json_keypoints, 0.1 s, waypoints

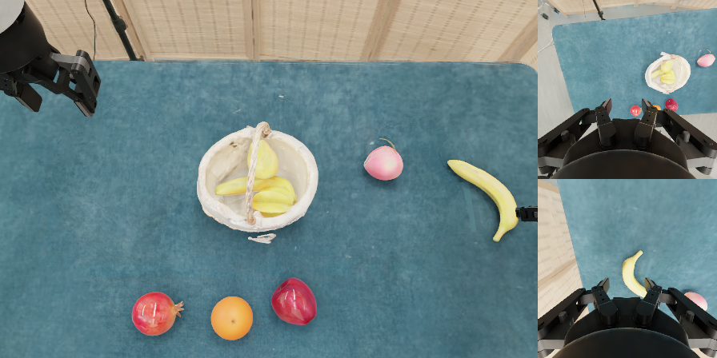R 504 -528 111, 28 5 -96, -18 98 0, 69. L 494 252 418, 0 0 -100, -2 -100 0, 59. Camera 249 -17 846, 36 2 -93, 7 -100 1
{"right": {"points": [470.6, -534.0, 226.2, 512.0, -572.0, 111.2, 495.5, -484.1, 110.9]}, "left": {"points": [493.7, 252.2, 538.5, 493.0, 212.8, 418.4, 494.7, 292.1, 418.5]}}

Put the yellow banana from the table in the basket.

{"right": {"points": [479.1, -531.6, 204.2, 518.8, -569.9, 88.6, 502.0, -481.9, 88.4]}, "left": {"points": [493.2, 252.3, 538.7, 492.4, 212.6, 418.6, 494.1, 292.4, 418.8]}}
